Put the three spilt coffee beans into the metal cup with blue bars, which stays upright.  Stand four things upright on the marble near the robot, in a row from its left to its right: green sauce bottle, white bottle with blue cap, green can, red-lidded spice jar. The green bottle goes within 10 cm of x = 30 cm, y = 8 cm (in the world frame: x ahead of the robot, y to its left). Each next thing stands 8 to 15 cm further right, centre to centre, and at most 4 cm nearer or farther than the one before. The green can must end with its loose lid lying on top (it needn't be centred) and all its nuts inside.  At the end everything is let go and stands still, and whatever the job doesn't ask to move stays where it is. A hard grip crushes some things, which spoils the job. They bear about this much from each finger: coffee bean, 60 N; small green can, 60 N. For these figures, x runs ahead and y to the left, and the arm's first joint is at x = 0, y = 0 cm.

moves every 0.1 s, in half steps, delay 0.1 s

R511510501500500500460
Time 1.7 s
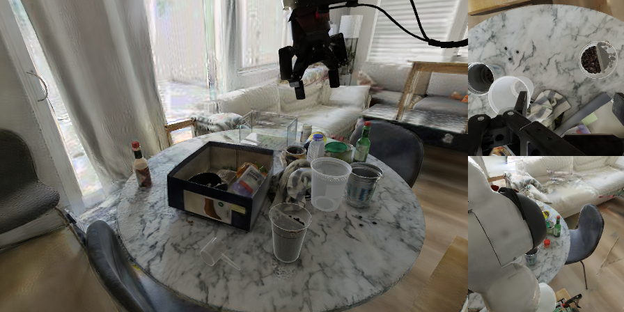C527 R544534375522597486411514456088e615460302

R523520502501500502460
R549552506503500503460
R573580510503502505460
R595612508506502509460
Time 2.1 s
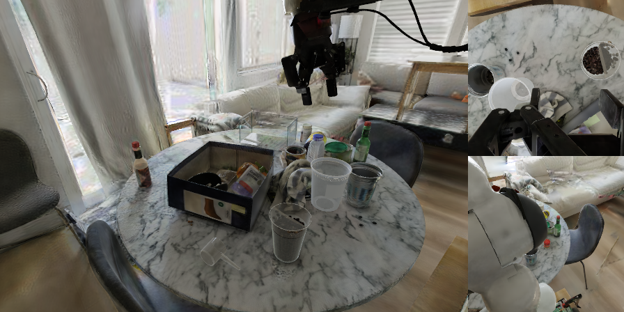C527 R546538376522597486411514457061e616460301

R609632506509502512466
R612648502512500513477
R611654496514500515486
R606656493517500516500
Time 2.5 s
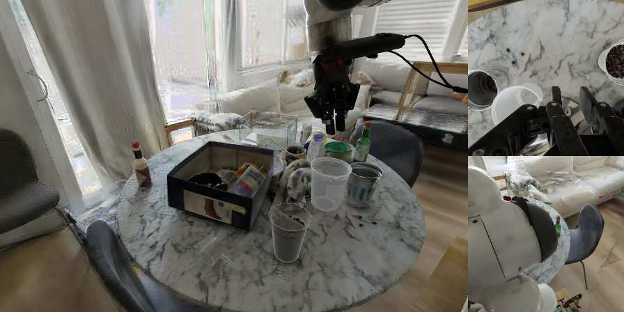C527 R561561379516598487409509460022e621460297

R601656492517500516500
R598656495517500516500
R593654500517500516500
R585652509514500515500
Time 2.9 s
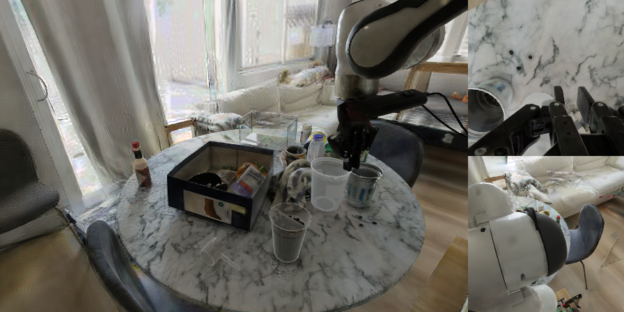C527 R572582379508599492408505462022e624460295

R577652517514500513500
R563642521510500508500
R553632521507498504500
R540610518
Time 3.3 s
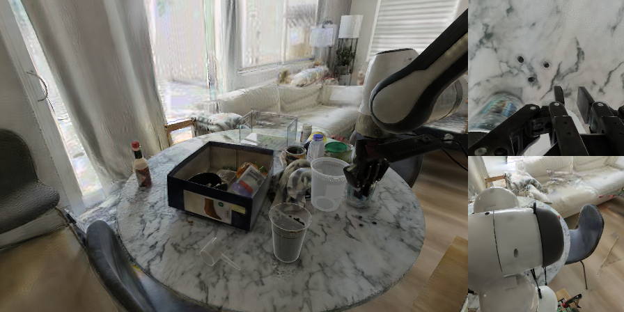C527 R582604381501600498407500464022e621460303

R531594517
R522570513
R515552509
R508530508
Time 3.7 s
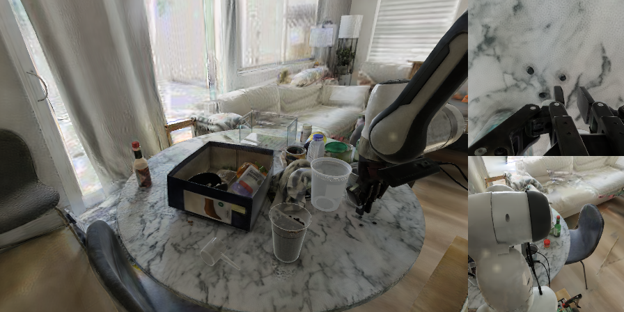C527 R587617382501600499407501463022e614461317

R504514509
R503502510
R503498510
R502496508
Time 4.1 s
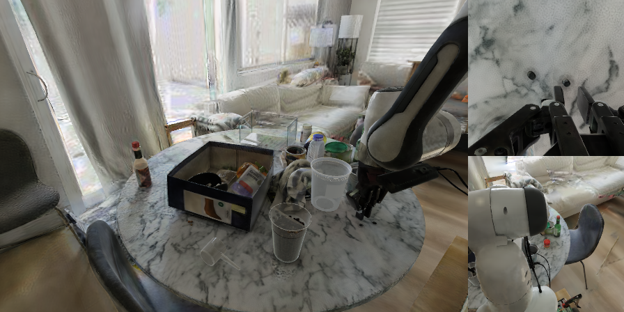C527 R587620382502600499407501463022e611462321

R503498505
R503498503
hold
hold
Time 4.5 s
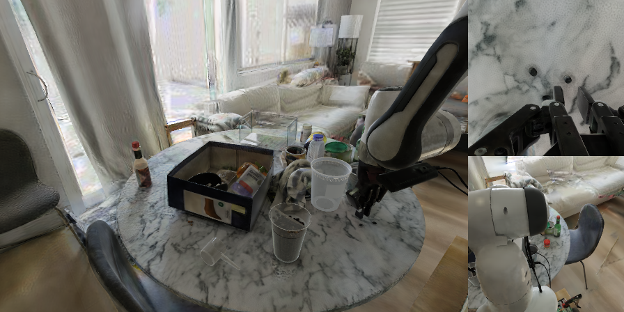C527 R587620383501600500407501462022e611462321

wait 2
R501508496
R500516492501500502500
R501526489
R500536485
R498536484
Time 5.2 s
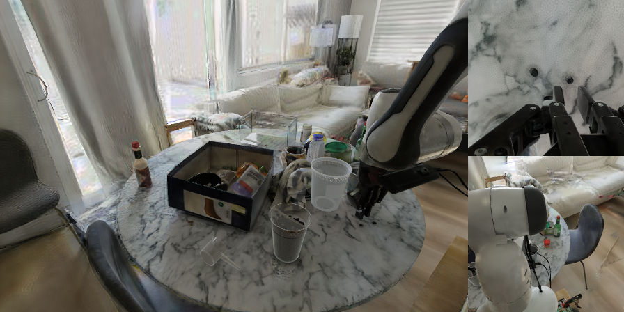C527 R588621383500600501407500463022e610463322

R494534485
R493528487
R491522490
R490516492
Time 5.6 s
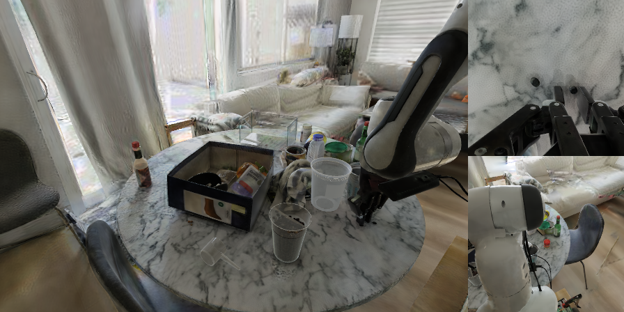C527 R588625382500600500407500463022e608464326

R490512494
R490510494
R491508496
R491506496
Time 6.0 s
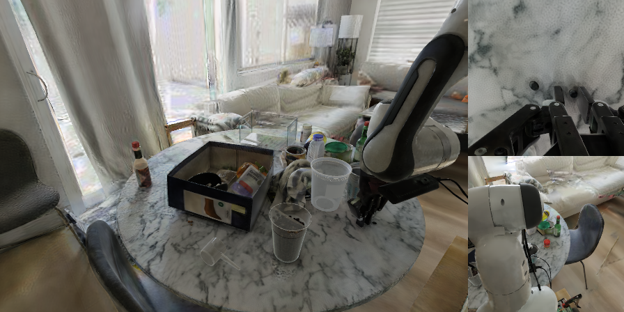C527 R588627381500600500407500463022e607465328

R491506496
R491504496
R491504496
R493504498
R496504499
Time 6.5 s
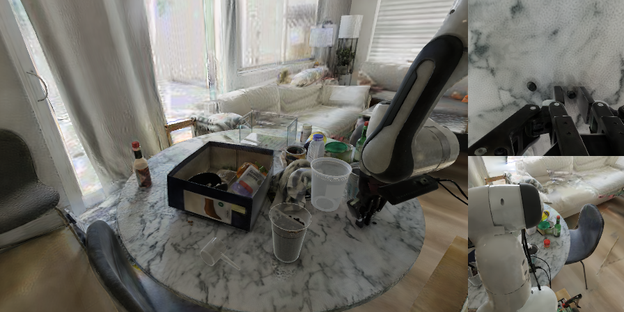C527 R588627381500600500407500462022e607465328

hold
hold
hold
R500500500500502500478
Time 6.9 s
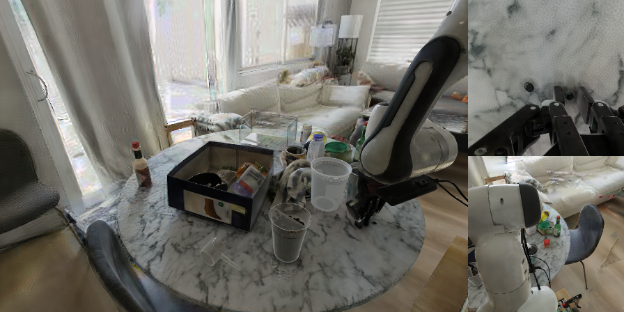C527 R587628381500600500408500462022e606465328

R500498500500502500478
R499498498500502500481
R499498498500502500491
R499498498500502500492
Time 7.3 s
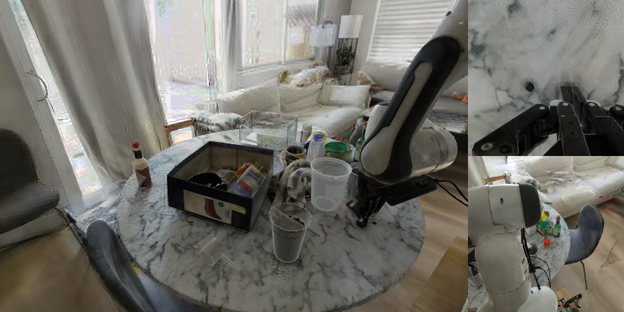C527 R587628381500600500407500462009e606465328

R499498498500502500492
R499484498
R499470498
R500430500500502500492
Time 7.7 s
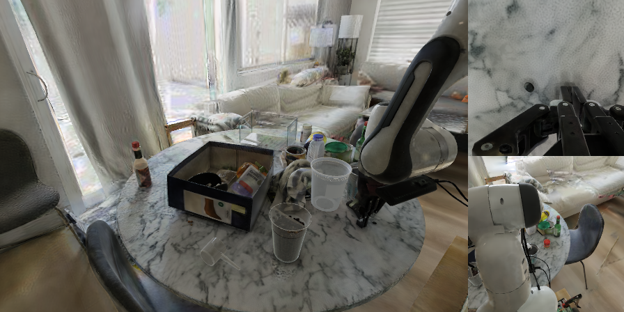C527 R587627381500600501407500463009e608464326

R504392501498504501492
R512350507498510501492
R518322514498514501492
R528330528500514500492
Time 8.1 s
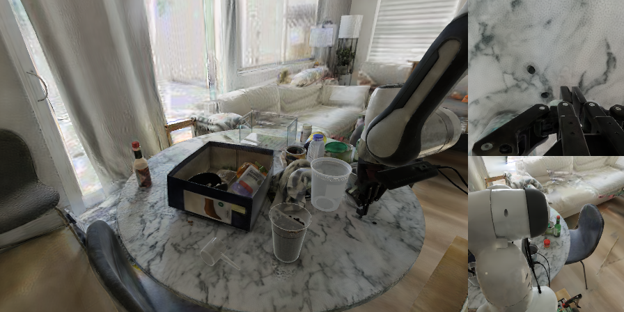C527 R586616384500600500406500466009e613462317

R535348540500514500492
R542392557500514500492
R544430571498512499492
R544478581495510497492
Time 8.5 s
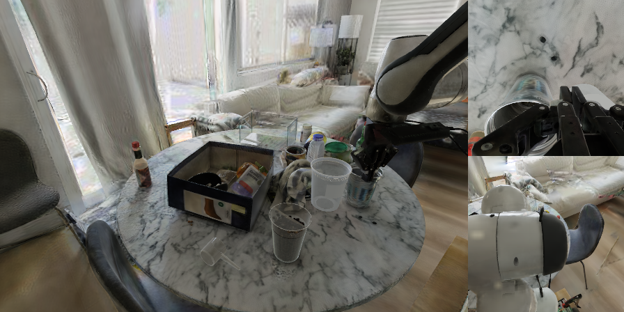C527 R590594392498600502403498474009e623460301

R544512588493508496492
R536550575492504494492
R529576565492500494492
R516586543493498496492
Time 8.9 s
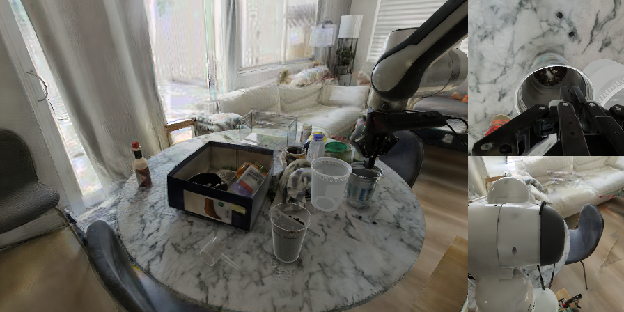C527 R595593403499600502402499481009e621460308

R510588529495496497492
R507572517
R505554511
R502530508
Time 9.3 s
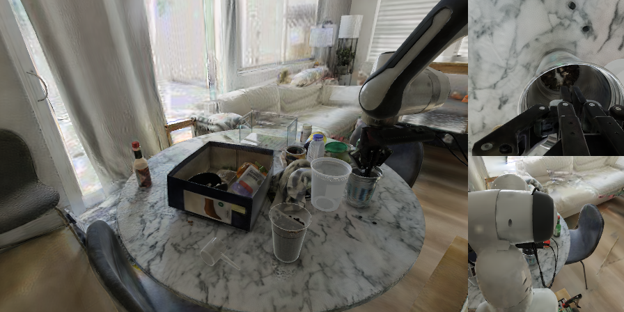C527 R597605407500600500402500481009e615462320

R500512508
R498502507
R498500507
hold
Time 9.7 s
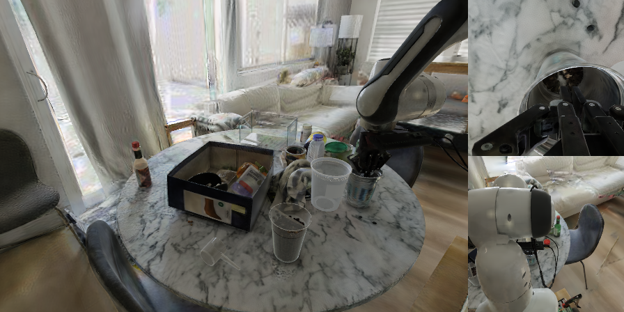C527 R597608407501600500402501481009e614463323

hold
hold
hold
hold
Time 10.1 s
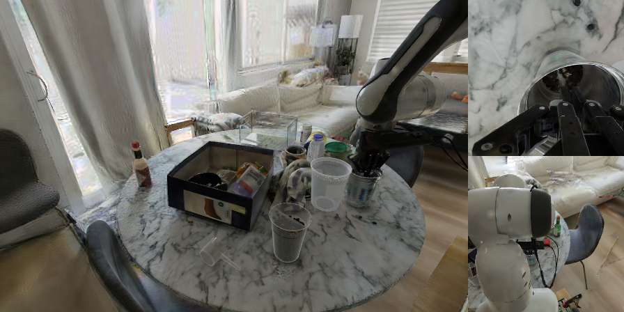C527 R597608408500600500402500480009e614463323

hold
hold
hold
hold
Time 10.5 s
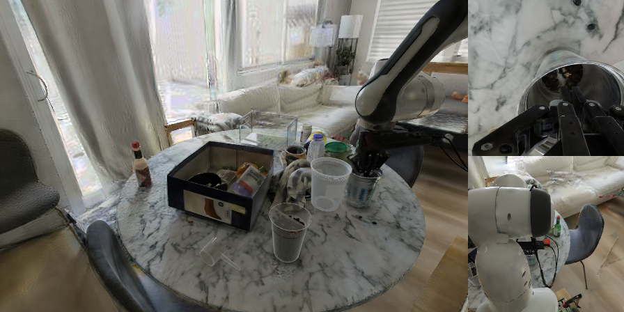C527 R597608408500600500402500479008e614463324

hold
R501498498500500500514
R499498498500500500514
R499484498500500500513
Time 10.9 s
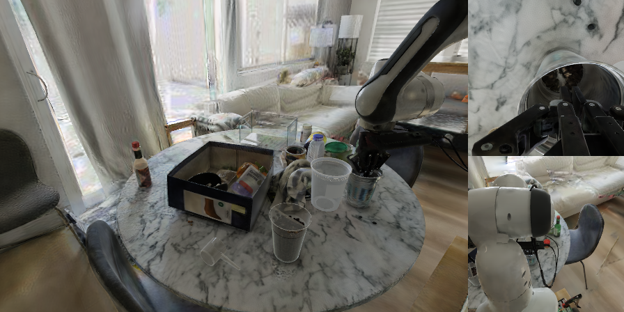C527 R597608408500600500402500479017e614463324

R499470498500500500505
R500442494
R503414487
R508406461
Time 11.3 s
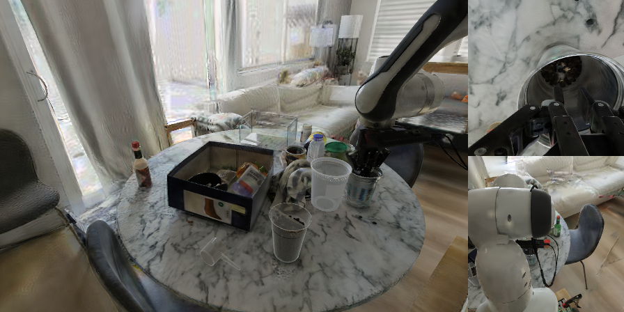C527 R596605409500600501402500479023e615462322

R515404438
R520428412498500499500
R527452390
R527492383499498496500
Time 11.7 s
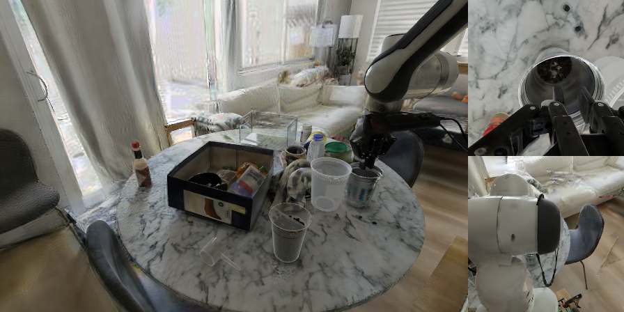C527 R596594404498600500403498477023e620460311

R528520385
R523558405499498496500
R515586430
R510604458503498495500
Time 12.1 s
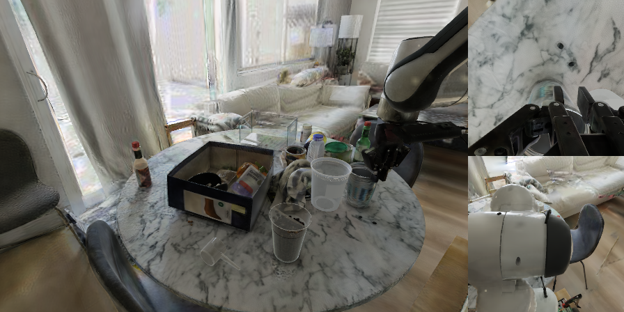C527 R597598390498600499403498475023e624460302

R507612478
R505606488
R500596494
R500574494
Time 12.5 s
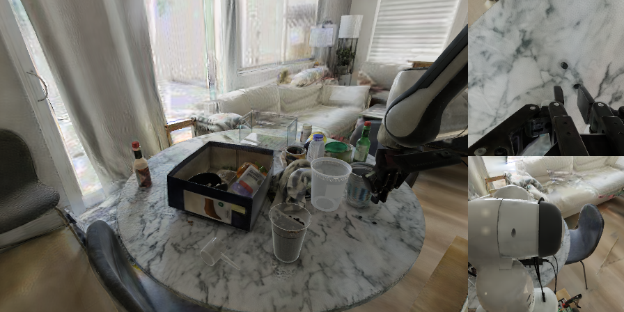C527 R598612386499600501403499475023e619461312

R501554496
R499530498
R499514502
R497504503
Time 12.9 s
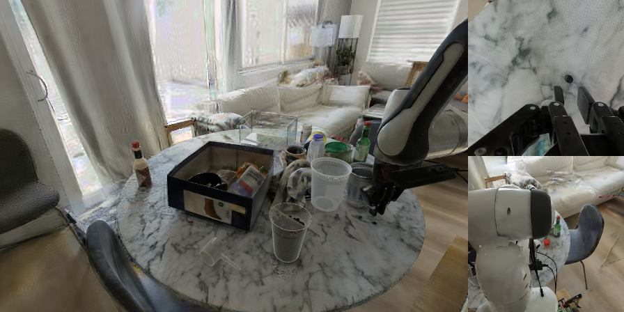C527 R598621385500600500403500475023e614462322

hold
hold
hold
R497506495
R497514490501498502500
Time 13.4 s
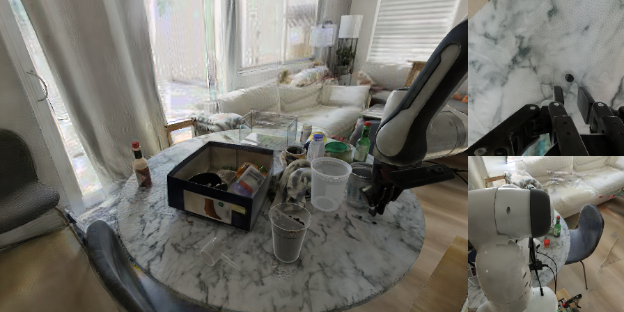C527 R598621386500600500403500475023e613463323

R496522486
R497530482
R499530482
R500528484
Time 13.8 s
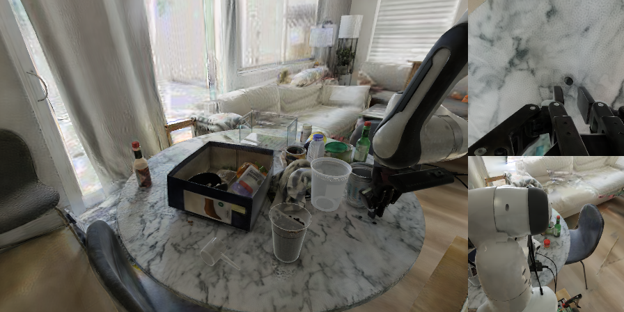C527 R598623385499600500403499474023e612463325

R498522486
R499516490
R500512492
R500508494
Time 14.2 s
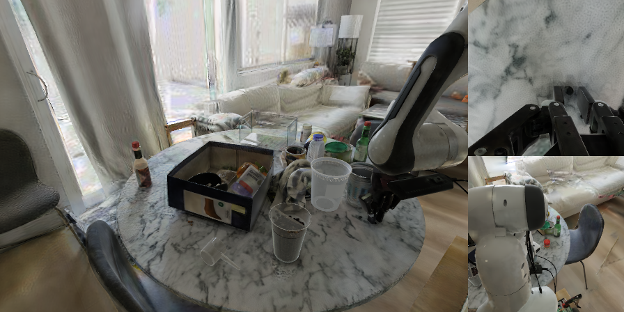C527 R598627384500600500403500474023e609465328

R501506496
R501504496
R501502496
hold
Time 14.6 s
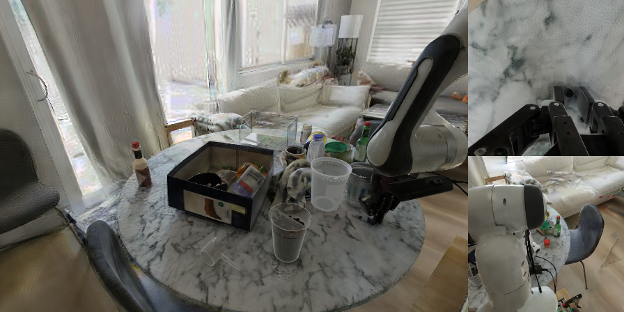C527 R598627383500600500403500474023e608465329

hold
hold
R503502497
R503502497
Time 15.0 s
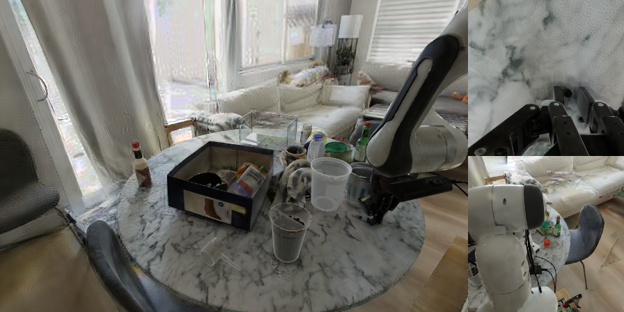C527 R597627383500600500404500474023e608465329

hold
hold
hold
R500498500500500500478
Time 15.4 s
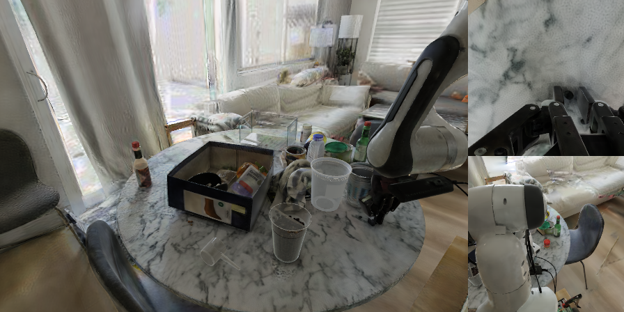C527 R598628383500600500403500474023e608465329

R498498501500500500478
R498498501500500500481
R498498499500500500491
R498498499500500500491
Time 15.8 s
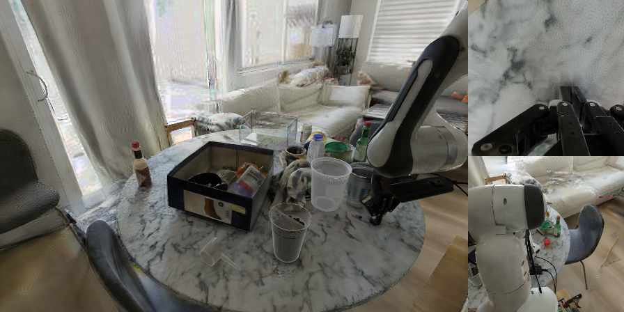C527 R598628383500600500403500474009e609465329

R498498499500500500491
R498484499
R498470501
R500430500
R501394496
R502354499498508501491
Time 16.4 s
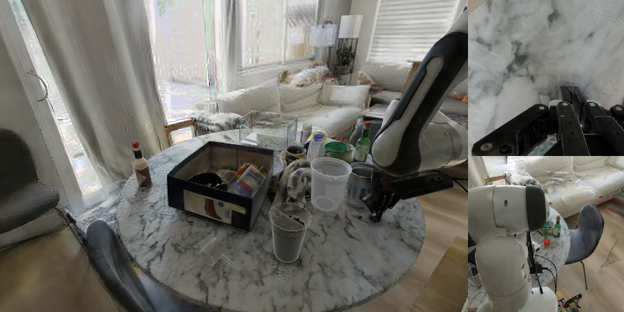C527 R598625384501600501404501472009e611464325

R503326503499510502491
R506330523501510502491
R510346539501510502491
R511388557500510500491
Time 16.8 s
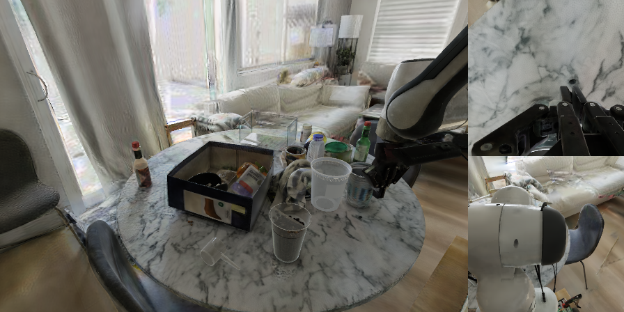C527 R597604387499600501403499475009e623460305

R511428572497508497491
R508476587495508495491
R506512595493508496491
R504548586491506496491
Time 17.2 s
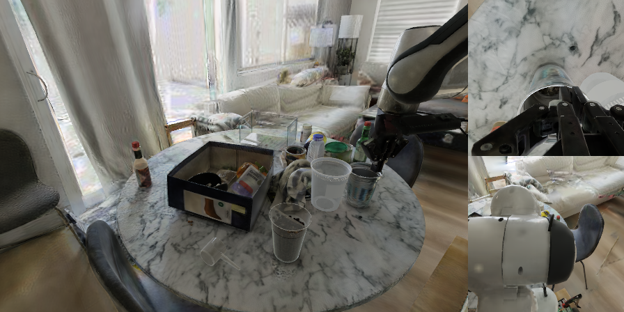C527 R597591397498600504403499477009e626460301

R501574574491502496491
R498586554493500496491
R497588536495500497491
R498572523
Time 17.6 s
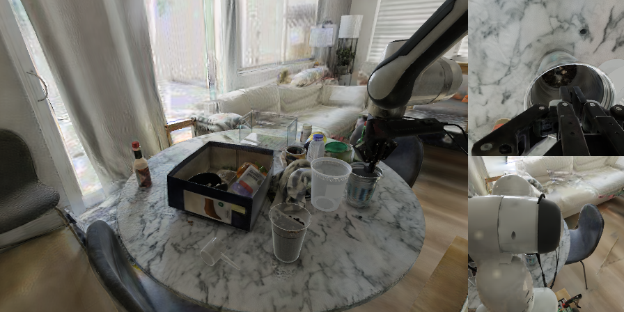C527 R598600405499600501402499479009e619461314

R499552519
R498528517
R498512515
R497504513
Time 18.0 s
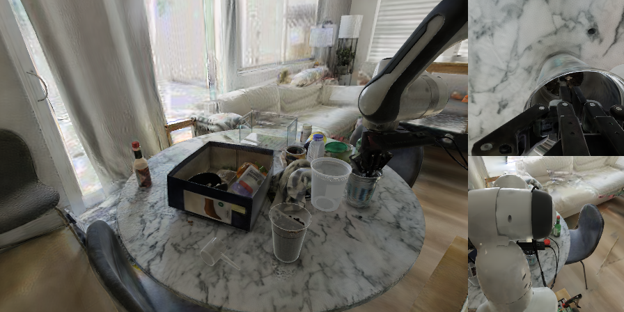C527 R598608407500600500402500479009e614462322

R497500511
R497500511
R497502511
R498502509
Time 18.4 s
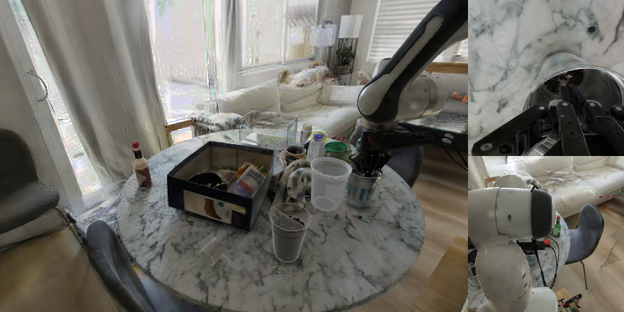C527 R597608407499600500402499479009e614463323

R500504506
R501504504
hold
hold
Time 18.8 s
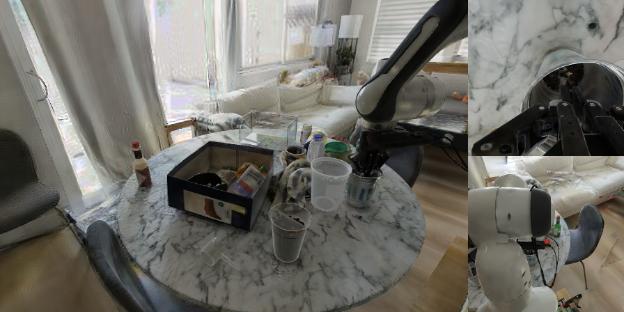C527 R597608408499600500402499479009e614463324

hold
hold
hold
R499498498500500500514
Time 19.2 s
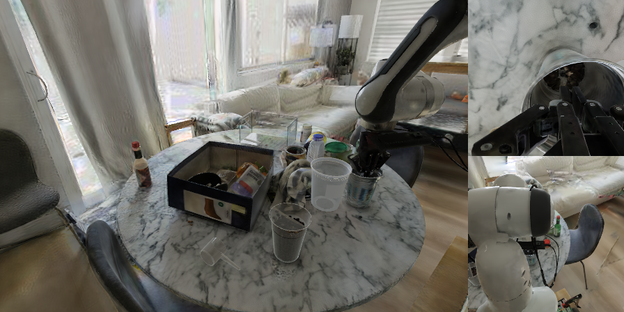C527 R597608408499600500402499479009e613463324

R499496498500500500513
R499484498500500500513
R499470498
R500442494
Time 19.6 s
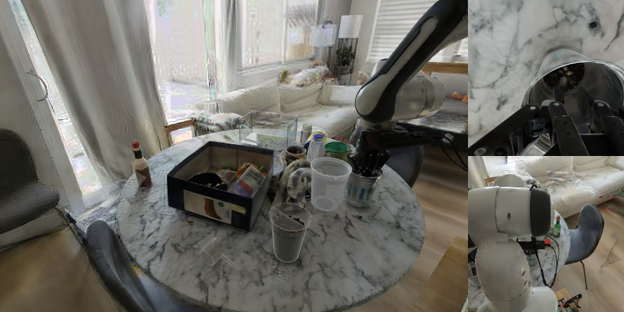C527 R597608409499600500402499479022e614463324

R501416487
R504406468
R509406448501500498500
R512426420504498499500
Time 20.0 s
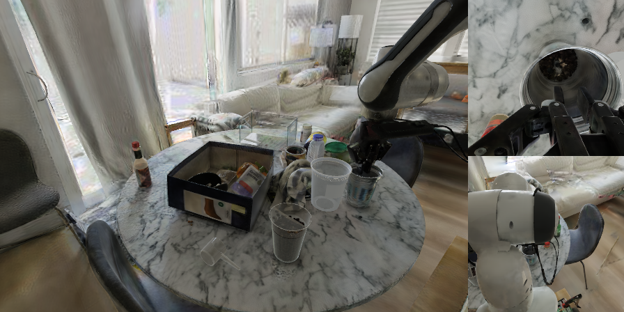C527 R596598409499600501403499478022e618461316

R514448397506498498500
R512484381508496500500
R511508377510496499500
R505538393512494499500
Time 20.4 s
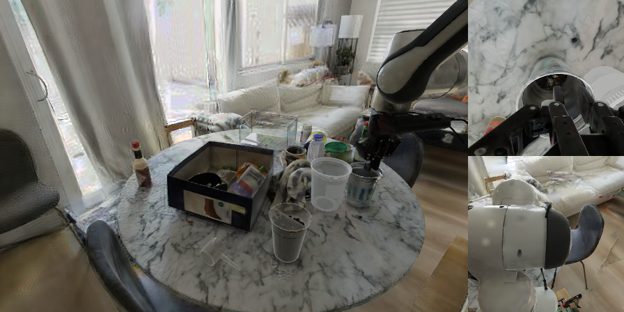C527 R596593398498600503403498475022e625460304

R499560411515494500500
R492578444515494500500
R485588473515496500500
R482590501512496499500
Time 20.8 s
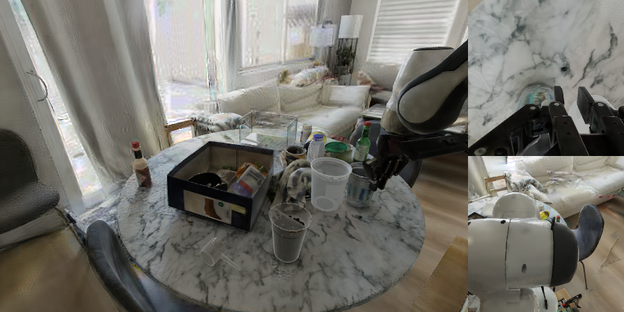C527 R594602386495600508405498470022e627460300

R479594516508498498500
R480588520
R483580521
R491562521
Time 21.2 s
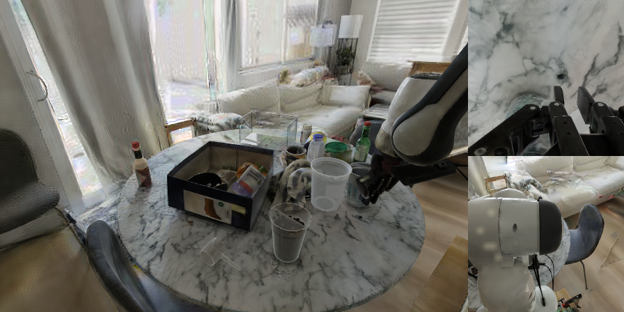C527 R591613387494599513405498469022e619461313

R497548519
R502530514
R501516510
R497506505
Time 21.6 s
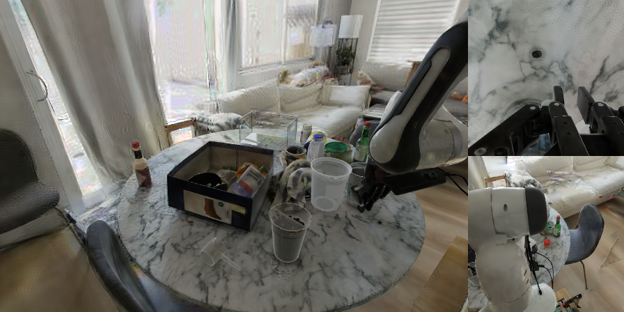C527 R591620389495599512405499470022e611463322

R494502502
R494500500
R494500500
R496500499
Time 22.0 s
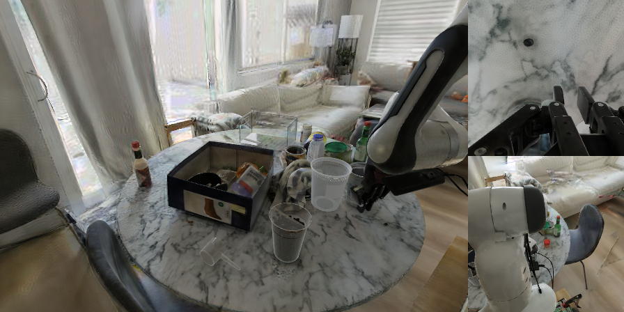C527 R591620389496599512405500469022e610463324

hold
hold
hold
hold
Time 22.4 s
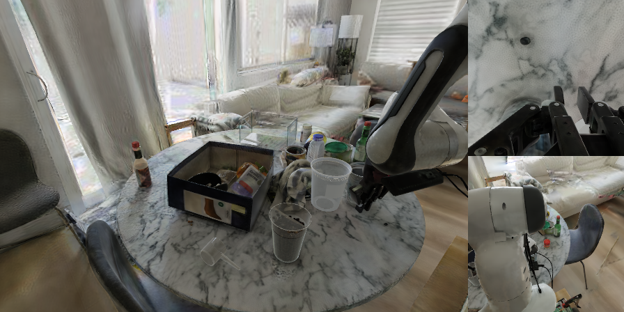C527 R590620389495599513405500469022e610463324

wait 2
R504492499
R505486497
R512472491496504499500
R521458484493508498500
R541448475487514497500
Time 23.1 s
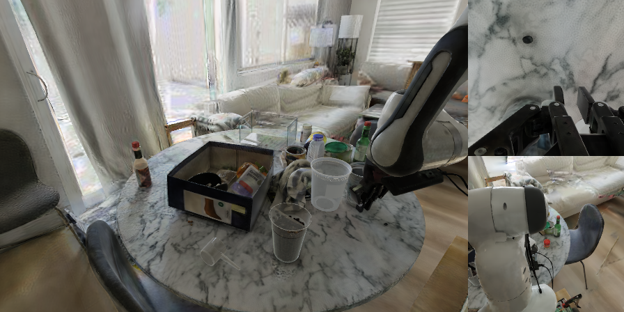C527 R591620390496599513405501469022e611463323

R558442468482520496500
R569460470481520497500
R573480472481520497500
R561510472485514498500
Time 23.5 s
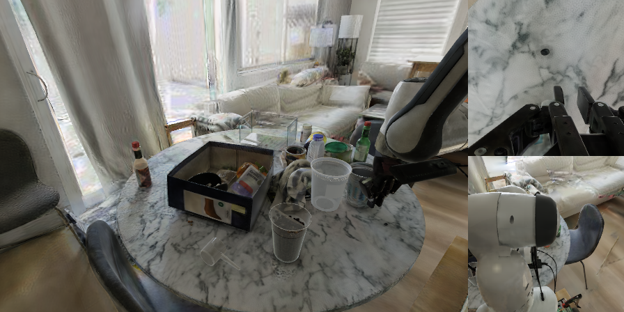C527 R599615387499600505402500478022e618461317

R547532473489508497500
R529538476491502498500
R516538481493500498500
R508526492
